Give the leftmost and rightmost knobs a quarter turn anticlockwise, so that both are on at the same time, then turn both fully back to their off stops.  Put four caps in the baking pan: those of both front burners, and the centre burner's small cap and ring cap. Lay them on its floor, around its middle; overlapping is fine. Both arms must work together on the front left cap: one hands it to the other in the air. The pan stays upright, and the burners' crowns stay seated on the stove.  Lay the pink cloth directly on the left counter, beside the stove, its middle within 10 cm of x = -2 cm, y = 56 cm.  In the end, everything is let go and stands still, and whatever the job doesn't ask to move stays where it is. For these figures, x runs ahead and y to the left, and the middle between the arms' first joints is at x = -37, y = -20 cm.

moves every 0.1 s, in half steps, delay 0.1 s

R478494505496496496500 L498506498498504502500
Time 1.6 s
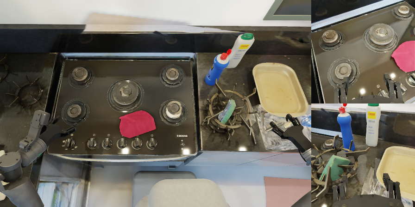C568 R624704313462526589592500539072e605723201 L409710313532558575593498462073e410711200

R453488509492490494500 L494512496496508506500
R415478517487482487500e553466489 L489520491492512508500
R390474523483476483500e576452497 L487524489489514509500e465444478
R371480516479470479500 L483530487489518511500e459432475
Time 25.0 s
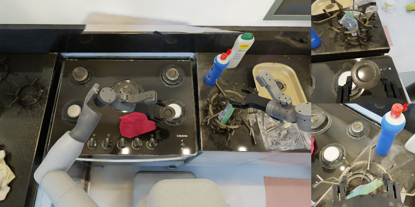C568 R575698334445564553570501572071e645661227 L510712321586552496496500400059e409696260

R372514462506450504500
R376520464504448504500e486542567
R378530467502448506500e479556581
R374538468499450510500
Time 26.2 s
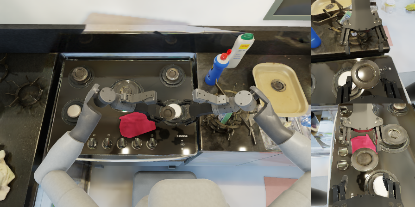C568 R524711321417556504504499600071e631678259 L510712321586552496496500400059e409696260

hold
R482504501
R464510504
R460510504
R466508502
R474504500
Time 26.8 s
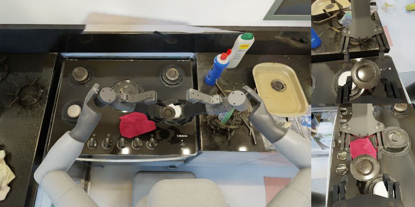C568 R517712322417556504504499600071e629680262 L510712321586552496496500400059e409696260

R478502501
R488502501500500500460
R496500502500500500460
R500500500500500500460
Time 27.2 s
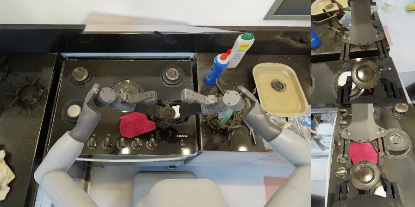C568 R515713322417556503504500600063e627681264 L510712321586552496496500400059e408696260

R500500500500500500460
R500500500500500500460
hold
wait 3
L500500500500500500515
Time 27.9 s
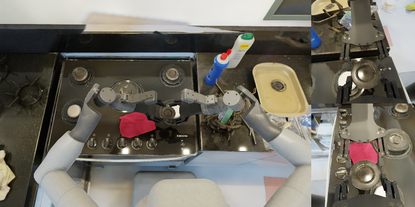C568 R515713322417556503504500600063e627681264 L510712321586552496496500400059e408696260

L500500500500500500515
L500500500500500500513
hold
hold
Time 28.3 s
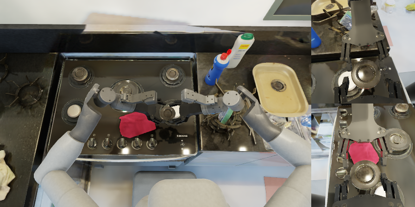C568 R515713322417556503504500600063e628680263 L510712321586552496496500400072e408695260

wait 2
R522488507498510500490 L478500501
R541476515498520498490 L456500501
R577460525496534496490 L432514504498488506460
R596448528494542496490 L424524501495478512460
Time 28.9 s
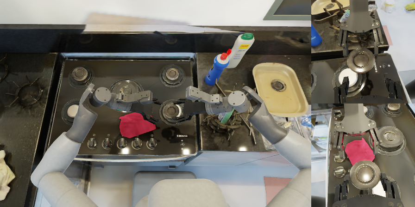C568 R522708325419557513517502598063e632678258 L502712322585552499499500400061e404693256

R618452533494548494490 L426540494493466520470e448464437
R624460532494550494490 L430550490491458523490e452462433
R632476532494552494490e535480420 L431566482488458525500
R634488532494550494490e529480424 L431570482488458525500
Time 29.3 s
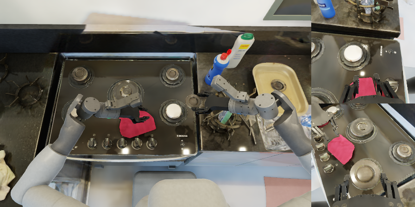C568 R547699332430561538551504586063e640671244 L487721322574565518527496404032e396688244

R635502528492548494490 L435568482488456525500
R637506528492550494490 L441562480488456525500
R639506528494550494490 L445560481489458523500
R639508528492550492490 L447558483489458523500
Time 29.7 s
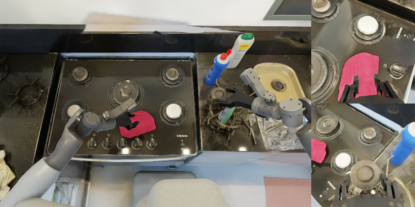C568 R574698338449565557578506563062e644666231 L474734320553578534558497419032e393686235

R639506528492550494490 L457548483491466519500
R637504528492550494490 L471538486493476514500
R641504529492550494490 L485522491496488508500
R637504528494550494490 L498508494e494478504
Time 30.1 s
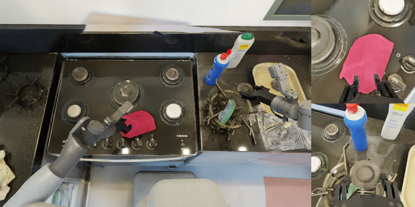C568 R601699344475570567595505531062e645662226 L467742318537585539573500431032e393688233

R638506532494550494490 Le490466507
R634510534494548496490 L496500500
R618524539494550496490
R608538541494552496490
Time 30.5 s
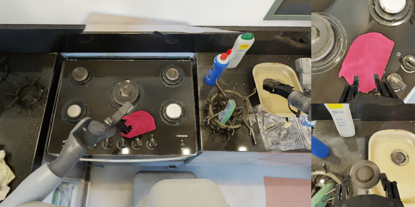C568 R629702351503573568600501494062e644665229 L467741318536585539573500431032e392685233

R581566551496534498490e485558555 Le494478504
R567590556498518500490e481562553 Le494474504
R541620555496510504490 L496500502
R525628554498508502490
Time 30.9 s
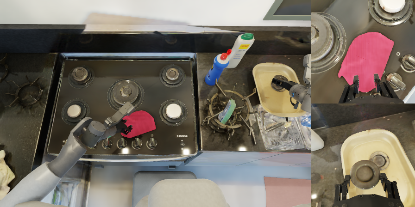C568 R644717362517573566597499476062e641675239 L467742318536585539572500431032e392683234

R511616547498506502490
R508602537496506502490
R505570522 Le496478504
R499546510 Le496478504
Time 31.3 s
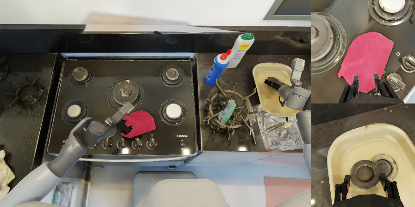C568 R646736370518574564596500473062e637683246 L468742318537585538572500431032e391682234

R502532502 L496498502
R500536498
R498524498
R498512498
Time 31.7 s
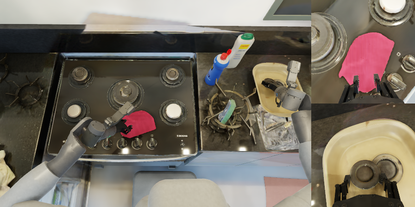C568 R646741371519574564596500472062e635685248 L467742318537585539572500431032e391680234

R498504498
R500504498
R500504498
hold
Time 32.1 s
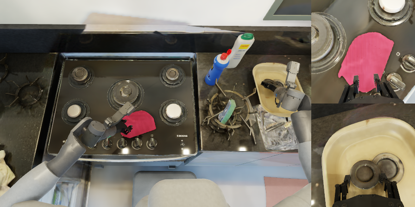C568 R646741371518574564596500473062e635685248 L467741318537585539572500431032e391680234

hold
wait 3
R500502500500500500514 L506516508
R500500500500500500511 L511530517500504500500
R500500500500500500510 L519546521500508500500
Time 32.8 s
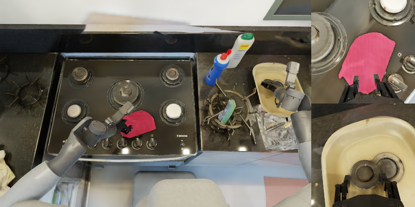C568 R646742370518574564596500473069e635685248 L468744320537585539572501430032e392682236

L521552525498508498500
R498480496 L515548515
R496462492500498500500 L508538508
R495430480502496500500 L504532500
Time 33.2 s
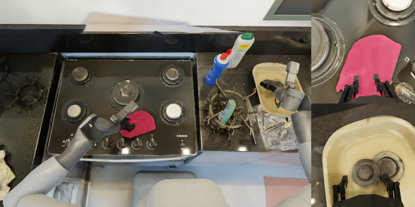C568 R646739369518575564596500473071e637683246 L470753324538584537569500428032e394687240

R494410470 L504532498e502500506
R490390459502494498500 L502522496500502500468e500494506
R485384451500492498500 L496516494498500502469
R489378449502494498500 L492512494498500504480
